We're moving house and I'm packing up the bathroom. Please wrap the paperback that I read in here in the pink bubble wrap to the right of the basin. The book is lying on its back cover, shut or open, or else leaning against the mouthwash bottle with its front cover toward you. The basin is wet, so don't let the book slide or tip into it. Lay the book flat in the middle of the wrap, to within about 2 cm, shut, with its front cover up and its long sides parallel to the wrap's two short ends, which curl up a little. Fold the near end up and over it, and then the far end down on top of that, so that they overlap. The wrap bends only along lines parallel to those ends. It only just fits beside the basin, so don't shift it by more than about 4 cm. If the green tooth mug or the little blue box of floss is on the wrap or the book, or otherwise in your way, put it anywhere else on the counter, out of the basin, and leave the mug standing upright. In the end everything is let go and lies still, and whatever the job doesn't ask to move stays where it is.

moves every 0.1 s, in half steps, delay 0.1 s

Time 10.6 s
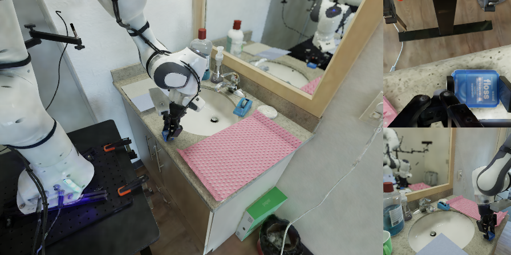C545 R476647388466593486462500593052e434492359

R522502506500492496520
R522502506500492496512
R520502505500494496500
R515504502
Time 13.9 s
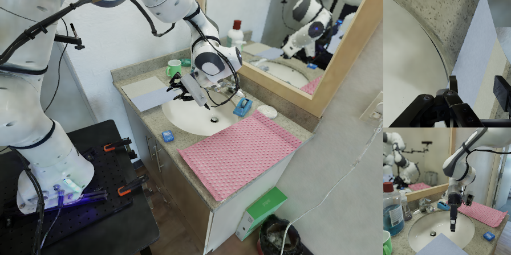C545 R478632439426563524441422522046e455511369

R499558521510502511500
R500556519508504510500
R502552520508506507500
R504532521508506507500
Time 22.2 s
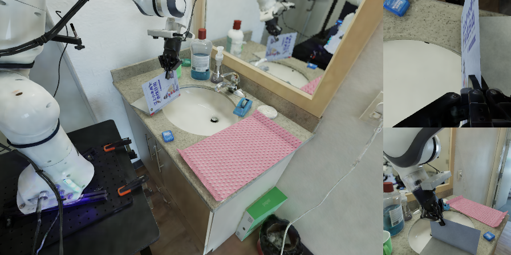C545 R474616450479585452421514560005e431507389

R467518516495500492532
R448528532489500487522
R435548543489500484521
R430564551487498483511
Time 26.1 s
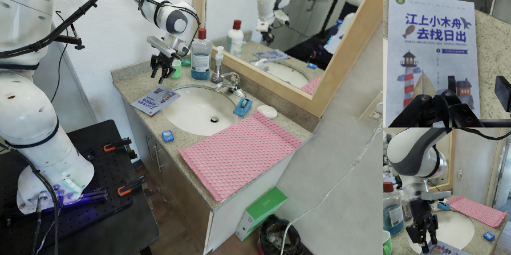C545 R460628461449584484427467559049e439508385

R554506416563496547500
R558506418566496549500
R556506426563496547500
R550506435560494547500
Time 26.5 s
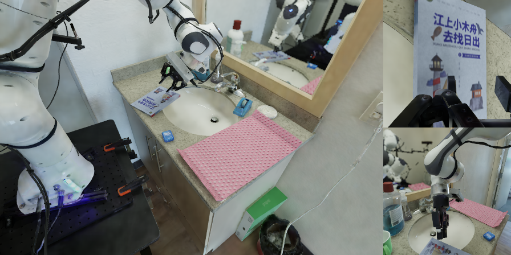C545 R471630449430571509439434544049e450510375

R538516451554494542500
R533524468548494537500
R521546489540494531500
R511566502533494527500
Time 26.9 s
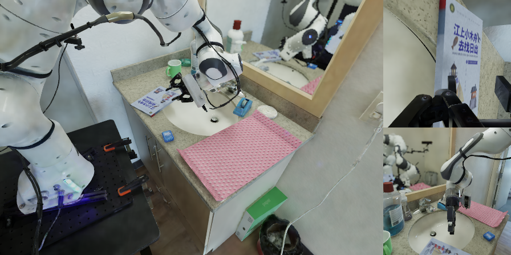C545 R477634440419553524454416527049e461518369

R503572511527492521500
R500572512524492519500
R501558510520494514500
R505544508518496513500
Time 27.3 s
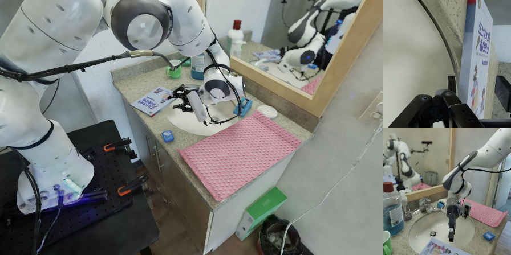C545 R476646441414543528461410518049e468530369

R505522503514496508500
R506506501510496506500
R504494500509496505500
R503488499508496502500
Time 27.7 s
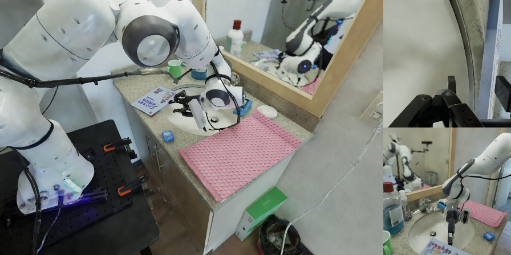C545 R477650442413540530463408515049e471536369

R501488498508496502500
R499490497505496503500
R500494496505496503500
R499498497
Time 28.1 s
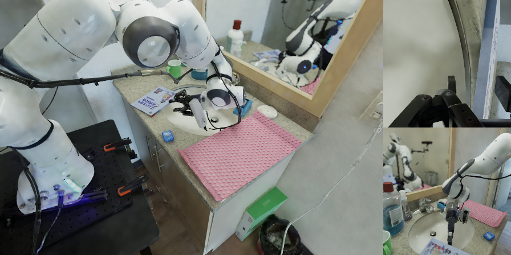C545 R477649442412538529464408513049e471537369

hold
hold
hold
hold
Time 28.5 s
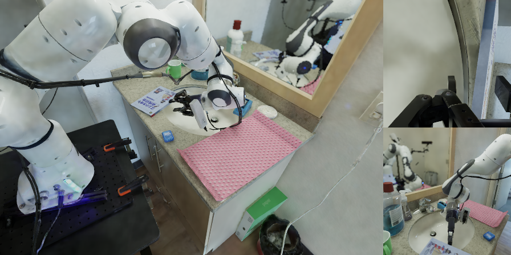C545 R477649441412537529464407511049e472537369

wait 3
R483502513
R466506526498502499500
R451506536498506499500
R442508542497508498500
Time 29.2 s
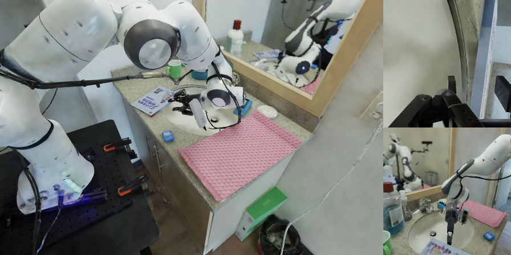C545 R475648444412536530465407510049e471537370

R449502535495508497500
R459492522495508497500
R476488509494506494460
R487490499494506494460
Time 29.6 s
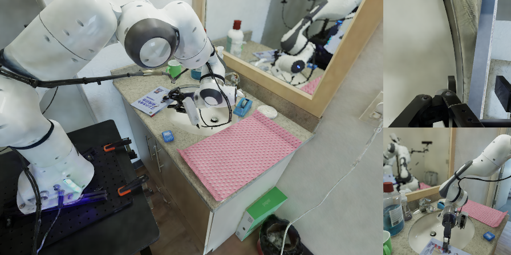C545 R469649449412534531467406510045e470537371

R493492496492506493460
R493496496494506494466
R493496496494504494475
R491500495494504494477
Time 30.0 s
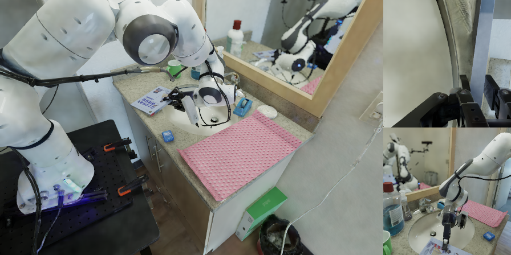C545 R469647450412535532467406510022e470535371

R492504493494504494478
R492508493494502494478
R494510494
R498512496
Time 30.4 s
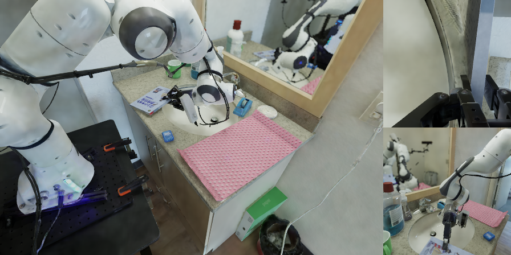C545 R468646449413537533465407513022e469532370

R499514497
R499514497
R499514497
R501514498
R501514498
R501514498
R501514498
R501514498
R501514498
R501514498
R501514498
R501514498
R501514498
R501514498
R501514498
R501488498
R501460498
R501434498
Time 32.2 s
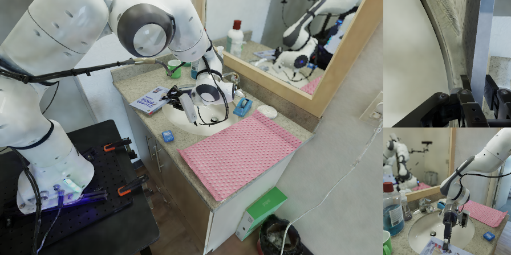C545 R468646449414538533465407514021e468530370

R501410498
R501398498
R501392498501498503482
R501402498502498504484
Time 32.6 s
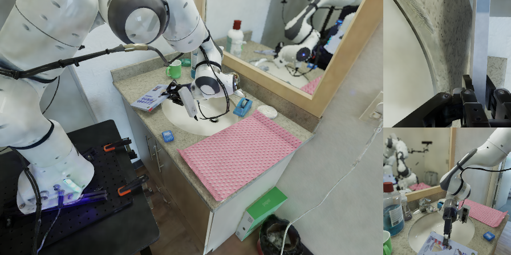C545 R468636449414540532462408514014e465523369

R501412498503498507487
R497430498502500508487
R494442499503500511487
R491450499502500513490
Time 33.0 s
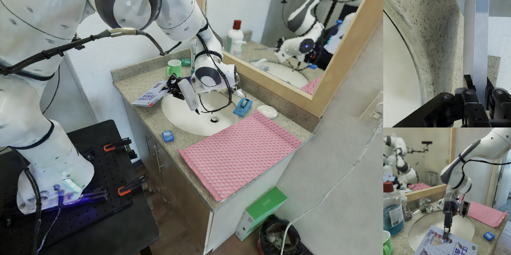C545 R469631449416543532459410514013e462518368

R493454500504500514490
R496456502505500512490
R498454503505500512490
R498458503503500511490
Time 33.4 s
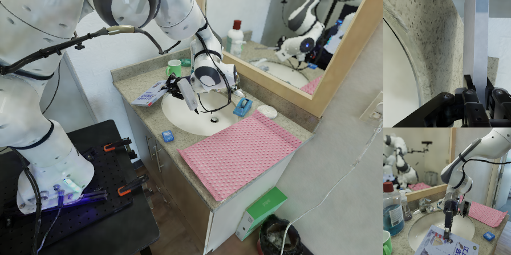C545 R468629449415542532461409514013e461518368

R499466502502498508490
R500478504503498507490
R500490504
R501498505
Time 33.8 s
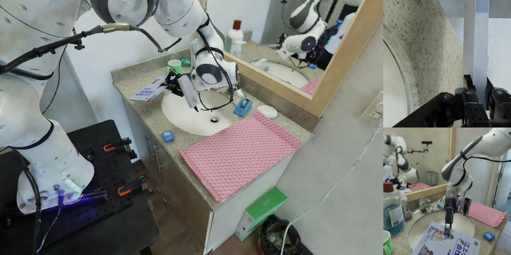C545 R468625448414538533464408513013e461517367

R501504505
R501506505
R502508504
R501508503
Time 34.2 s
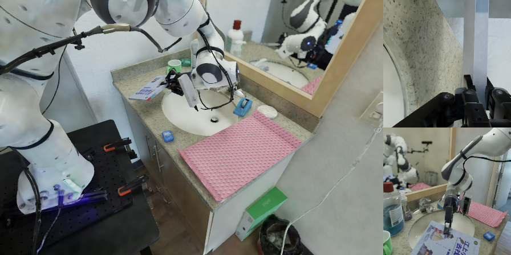C545 R468624449413538532464408513013e461517367

R502506501
R502504501
hold
hold
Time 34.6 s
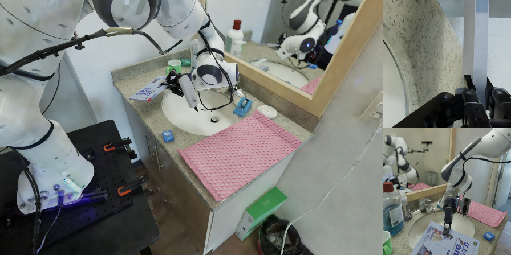C545 R468625449413537533465407513013e462518367

hold
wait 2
R541480478497526501490
R586460458496552500490
R625450435495576501490
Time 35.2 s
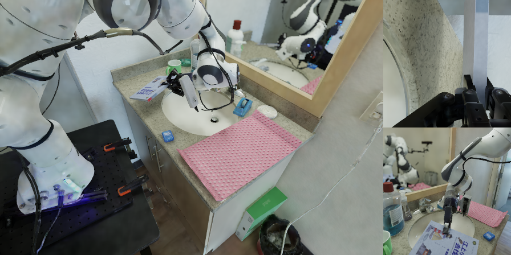C545 R472623449415536539468407515013e462516364

R641450411492588498490
R637464395491590499490
R624480392489590498490
R614494386488590500490
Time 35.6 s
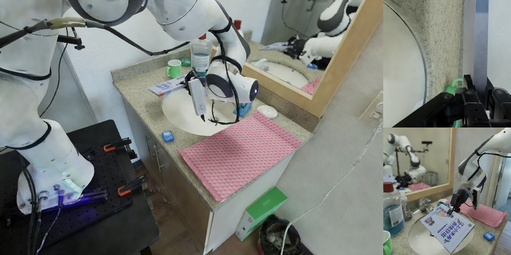C545 R497617436440534572480406528013e460510352

R609504383487590502490
R604506371489588503490
R603504361489588503490
R596502350489586503490
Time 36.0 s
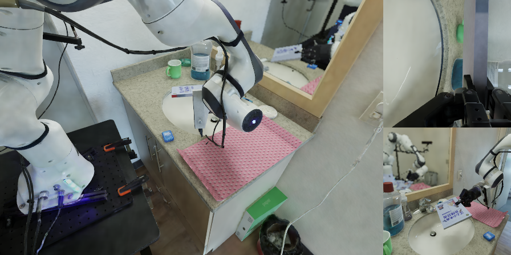C545 R517618419476535591498406535013e455504344

R588502343489584503490
R578502337491584504490
R569504332491582504490
R558512328492580502490
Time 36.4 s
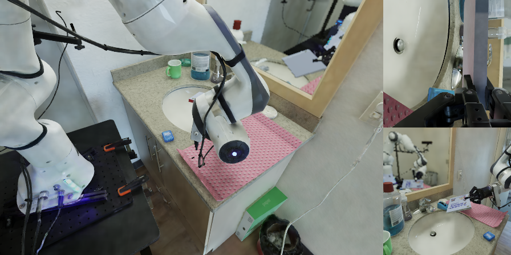C545 R534618396515536592518407533013e451500338

R548518324492578502490
R535528339492568502490
R523536355492560502490
R506542399492542502490
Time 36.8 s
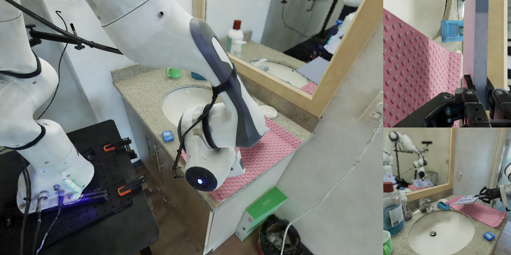C545 R544622372547536580531408524013e449498334

R495548434492526502490
R488540465492512502490
R488532481491506499490
R488522486491504499490
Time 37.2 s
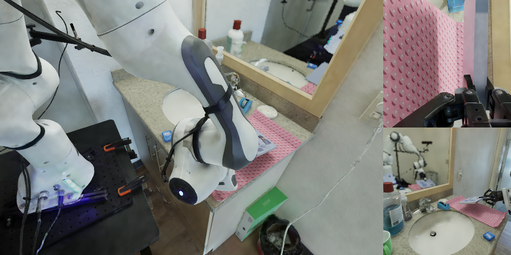C545 R545626365555537575534408520013e450499332

R489514487491502499490
R489510487491502499490
R489510487491502499490
R490508489491502499490
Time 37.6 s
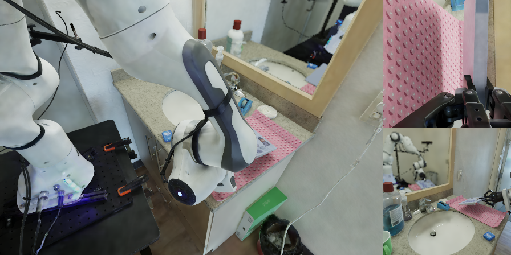C545 R545627364555538574534408521013e450499332

R490506494494502499490
R490502497
R493498500
R496494502
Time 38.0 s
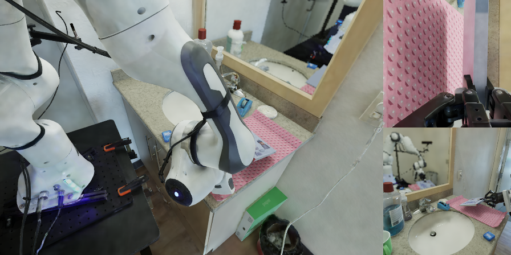C545 R544628363556539573534409523013e450499332

R498492503
R499492502
R499496502
hold
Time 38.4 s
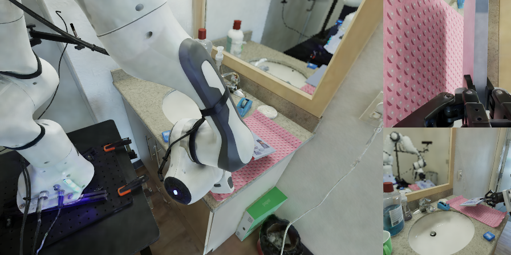C545 R544627363556539573533409523013e449499332

hold
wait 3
R509522501500502500490
R516542500498506499490
R515552502
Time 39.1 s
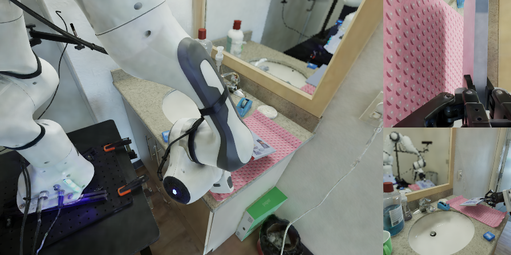C545 R544628363558539572534409523013e450499333

R512558503
R512546503498500499540
R516532500498498499540
R518520501499498497540
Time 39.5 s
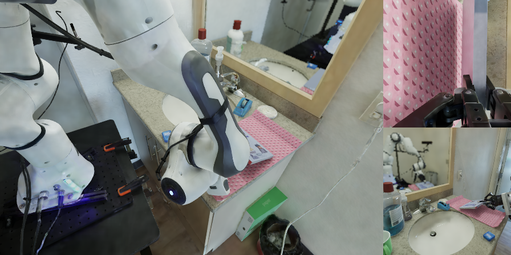C545 R544633363559540570535409523025e452501333

R516514500499498497540
R513514501501498498540
R513516501501498498540
R511516502501498498536
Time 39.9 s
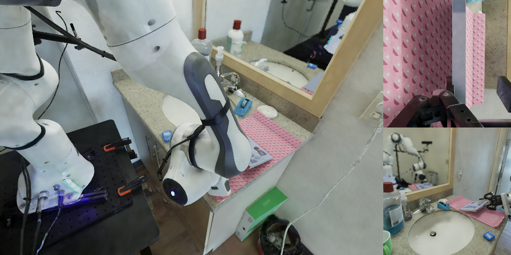C545 R545634363559540570535409523062e453502333

R508512502500498500527
R503506502501498498517
R501500503501498498508
R499496502
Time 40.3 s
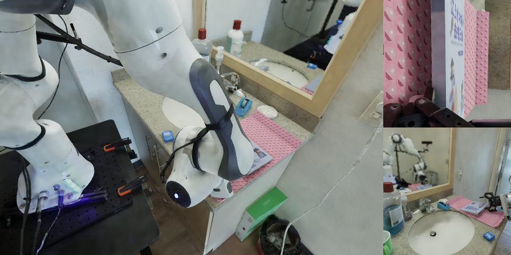C545 R546636363558540571534409523089e455504332

R497494501
R497494501
R497496501
R496496500
R496496500
R496496500
R497496498
R497496498
R497496498
R497496498
R496496500
R496496500
R496498500
R496498500
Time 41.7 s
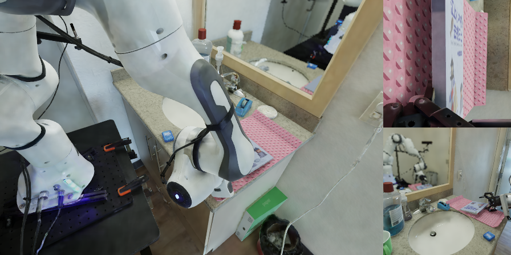C545 R546635363558539571533409523089e455504332

R496500500
hold
hold
hold
R483500490
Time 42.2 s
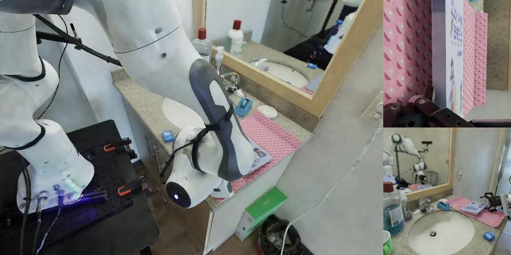C545 R546635363558539571534409523089e455503332

R468500479
R454492468
R446482461
R441450458496502502500
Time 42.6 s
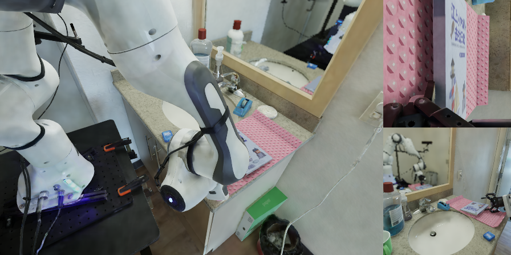C545 R540635360558540571534409523089e452501331

R438420459492502505500
R434430463479506520492
R428454464466510533492
R423482469455514545487
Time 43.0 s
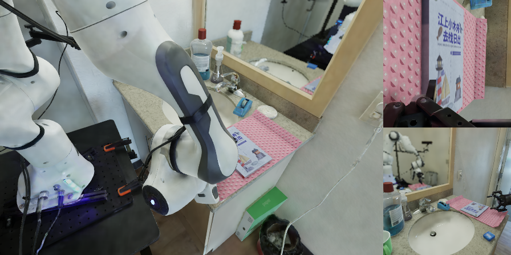C545 R531628353556549567540413529080e441494332

R422500475447514550493
R424510478446514552488
R431514480447514550493
R441514479453514544490
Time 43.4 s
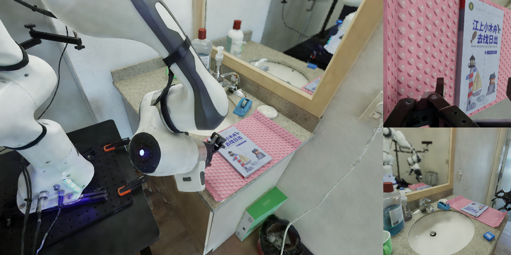C545 R519629349542577548562437547066e428487337

R449514479457514537495
R460512481463514531493
R466510482468514527500
R471508485470514524494
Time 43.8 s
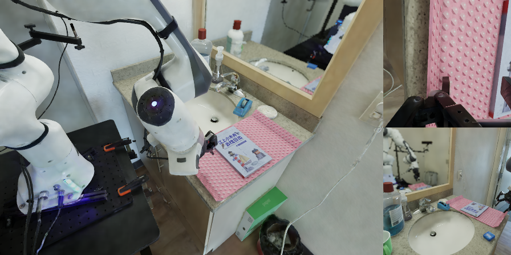C545 R510632345526592529574461555058e423485340

R475506487471512522500
R479504492474512520493
R481504493476512516500
R489506491482512510500
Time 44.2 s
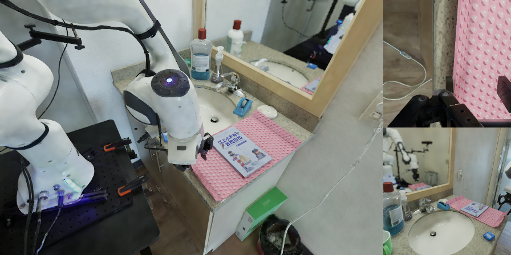C545 R505634344514598515579480558051e421484340

R497508489486510508500
R507518492491508504500
R515526495495506501500
R518524497498506499500
